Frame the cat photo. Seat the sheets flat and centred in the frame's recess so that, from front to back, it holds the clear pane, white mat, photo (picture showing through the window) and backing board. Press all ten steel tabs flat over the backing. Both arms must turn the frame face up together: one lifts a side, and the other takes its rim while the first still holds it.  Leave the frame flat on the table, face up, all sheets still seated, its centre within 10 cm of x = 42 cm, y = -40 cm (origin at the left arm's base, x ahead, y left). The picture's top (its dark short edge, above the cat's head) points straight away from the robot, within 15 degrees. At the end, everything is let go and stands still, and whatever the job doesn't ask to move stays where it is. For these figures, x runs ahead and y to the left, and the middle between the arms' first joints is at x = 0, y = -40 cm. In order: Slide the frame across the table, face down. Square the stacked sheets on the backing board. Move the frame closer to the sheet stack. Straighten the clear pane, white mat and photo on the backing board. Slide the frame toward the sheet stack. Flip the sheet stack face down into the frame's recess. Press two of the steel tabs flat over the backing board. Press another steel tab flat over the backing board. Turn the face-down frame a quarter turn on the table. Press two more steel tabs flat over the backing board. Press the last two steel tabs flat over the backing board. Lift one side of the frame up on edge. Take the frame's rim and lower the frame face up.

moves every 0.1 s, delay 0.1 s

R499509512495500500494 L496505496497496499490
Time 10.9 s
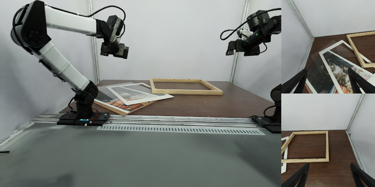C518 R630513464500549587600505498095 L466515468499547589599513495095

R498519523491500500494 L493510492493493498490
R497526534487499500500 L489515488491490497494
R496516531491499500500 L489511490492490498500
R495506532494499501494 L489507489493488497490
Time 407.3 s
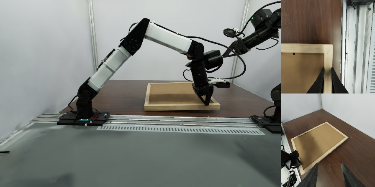C518 R606514447439558554567502574054 L576561409537593498493500400018

L510434515498499476490
L512436520499499475490
L512438522499499475490
L511438523500500475490
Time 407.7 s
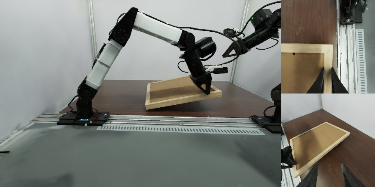C518 R606514447439558554567502574054 L576548410552586497495499400018

L511435524500500473490
L511433526500501471490
L509431526500501470490
L508429526501502469490
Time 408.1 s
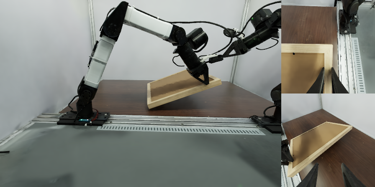C518 R606514447439558554567502574054 L575538415565576497498498400018

L506429525501502468490
L503430523501503467490
L498431520502503466490
L494430518502504466490
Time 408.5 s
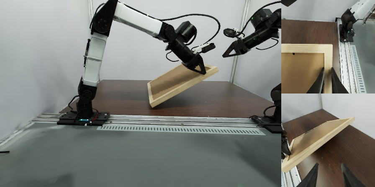C518 R606514447439558554567502574054 L572527420578563498500497400018

L487430516502504465490
L481430514502504464490
L487439511502505469490
R486501494502496503500 L485443508502505470490
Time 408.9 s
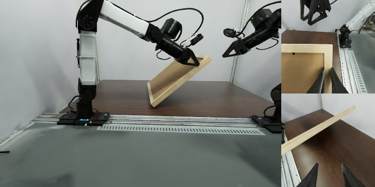C518 R606514447439558554567502574054 L564518423589545499500497400018

R472502488503491506500 L483447507502505471490
R463503484505488508500 L478452504503505472490
R458503483505487510500 L472451503502505472490
R457501484506487511500 L470452504502505472490
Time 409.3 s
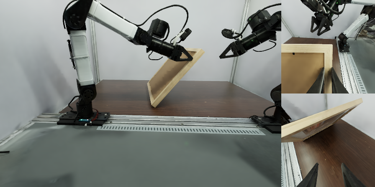C518 R598515442431554548559503581054 L556512424595530500500498400018

R458499486505488511500 L471456504502505473490
R457499486506488512500 L469460504502505473490
R457497486506488512500 L468463504501505474490
R458498487506489512500 L467466503501505475490
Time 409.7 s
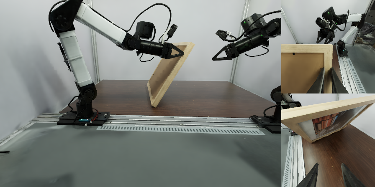C518 R585517435420546538545504589054 L546507425599512500500498400018

R457497487507488513500 L466469503501505476490
R456498489507488513500 L466472502501504477490
R459499491506489512500 L469476501501504479490
R457499493505490514500 L469479501501504480490
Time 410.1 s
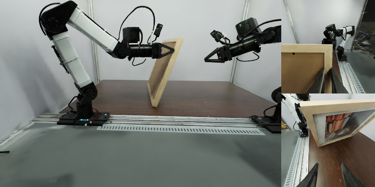C518 R572518430411536528531503595054 L535504426600494500500498400018

R456499494505491516500 L468482501500504481490
R463497495505493516500 L473484501500505484490
R461494497505493518500 L477485500500504486490
R459491499505493520500 L482487500500504489490
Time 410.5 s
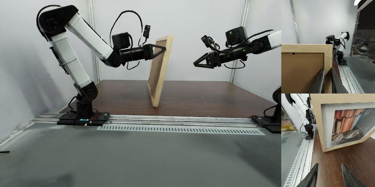C518 R561522428406527520522504597054 L527502427598480500500498400018

R465491499505494518500 L488489499501504491490
R466493496504493518500 L493494498500505493490
R469488495505493518500 L498497498500505494490
R468488494505492518500 L499500498500505495490
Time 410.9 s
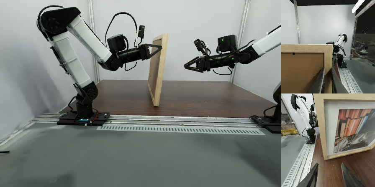C518 R550524429402515515516504599054 L523501427597474501500498400018

R478489493504493514500 L500500499500504496490
R482485493504494514500 L500500500500504497490
R484481493504494514500 L500500500500503498490
R483485492504494513500 L500500500500503499490
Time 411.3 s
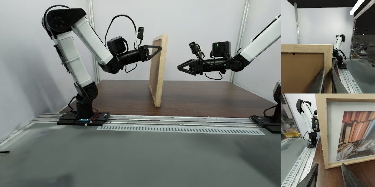C518 R543525429401506511511503599054 L523502427596471499499498400018

R483489493502494510500 L500501500500503499490
R485485494503495510500 L501501501499503499490
R486481495503496511500 L501501501499503499490
R486482495503496510500 L501501501
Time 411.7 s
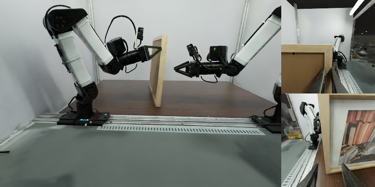C518 R540527428400502508508503600054 L523502427596471499499499400018

R487485495502496509500 L501502501
R489486495502496508500 L501502502
R492485495502497507500 L502502502
R494486495502497506500 L502501502
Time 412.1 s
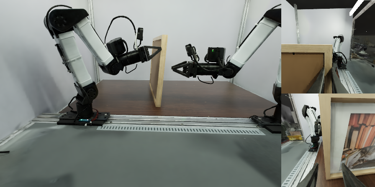C518 R537526428400498506506503600054 L523502427595470499498499400018

R495486495501497505500 L502501502
R496488495501498505500 L502501502
R496489496501498504500 L502501502
R496490496501498504500 L502501502
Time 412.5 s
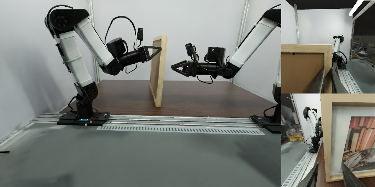C518 R537525427400496505505502600054 L523502427595470498498499400018

R496492496500498503500 L502501501
R498495497 L502501501
R499498499 L502500501
L502500501
